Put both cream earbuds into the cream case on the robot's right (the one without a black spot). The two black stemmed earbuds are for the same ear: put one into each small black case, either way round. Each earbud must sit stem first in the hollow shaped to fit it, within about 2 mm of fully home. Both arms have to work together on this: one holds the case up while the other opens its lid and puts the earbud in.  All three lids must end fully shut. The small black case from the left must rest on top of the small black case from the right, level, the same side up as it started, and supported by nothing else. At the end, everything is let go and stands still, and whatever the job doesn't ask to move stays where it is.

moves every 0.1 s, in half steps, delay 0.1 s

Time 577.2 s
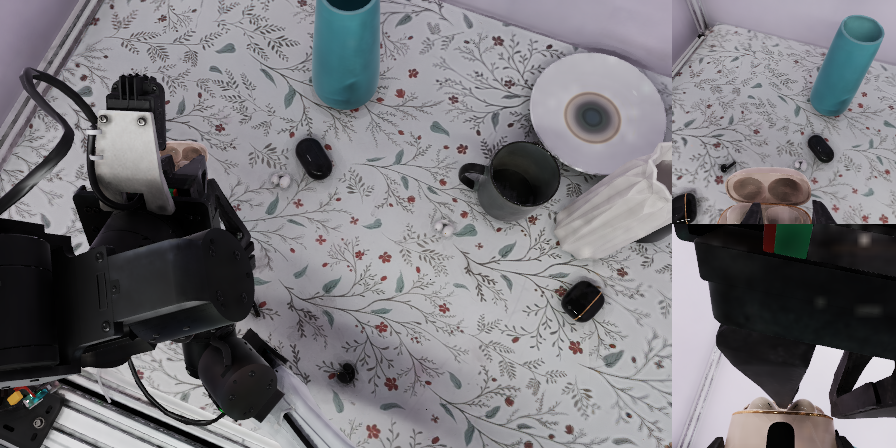C574 R465619293492440579596475490054 L468613296510557581599494491025

R491490510513494478500 L473466519476492494500
R487486511520492469500 L470482522463492493500
R488484513524490463500 L464492524456492491500
R490486514528492462500 L466502517453498488500
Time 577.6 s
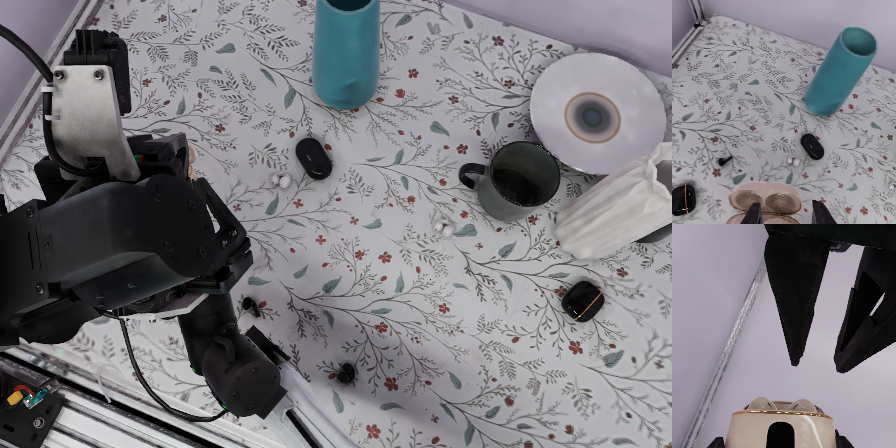C574 R463617293485436575595468492054 L465605298513564576599486494025

R489488511529492459500 L469506508452502486500
R484492504529490459500 L472506504451508484500
R480496499531490458500 L474500499452512482500
R481500496531490458500 L475498497454516479500
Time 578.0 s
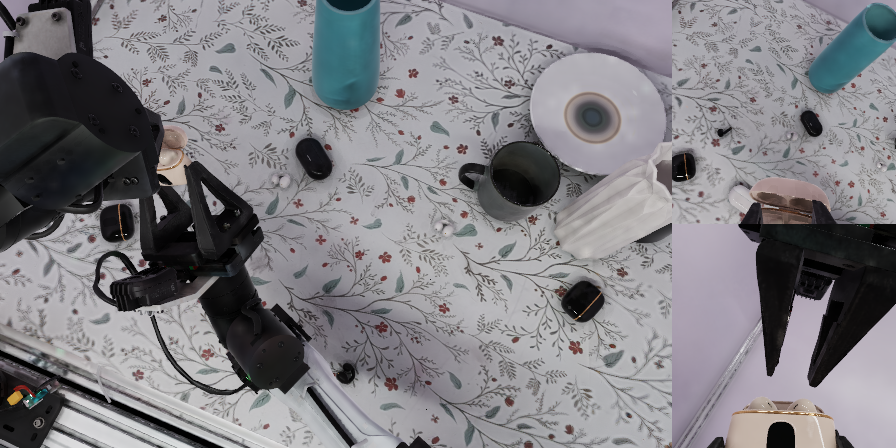C574 R462614295470430565588454490054 L460606301518578559597477500025

R486504497531490458500 L477496491455518478500
R490508495531490458500 L478494487457522476500
R492512497532490460500 L479490484458526475500
R493518494532492460500 L480492480460530473500
